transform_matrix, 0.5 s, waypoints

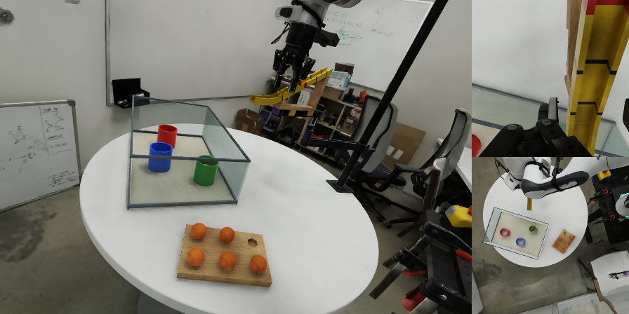R 636 -225 310, -1 0 -100, -96 29 1, 54. Camera 342 450 397, 45 -78 -44, -77 -58 25
matrix: -0.286 -0.958 -0.007 0.636 -0.958 0.286 0.002 -0.225 0.000 0.008 -1.000 0.310; gripper: 0.054

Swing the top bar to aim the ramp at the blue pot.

matrix: -0.286 -0.958 -0.007 0.644 -0.958 0.286 0.002 -0.202 0.000 0.007 -1.000 0.313; gripper: 0.064
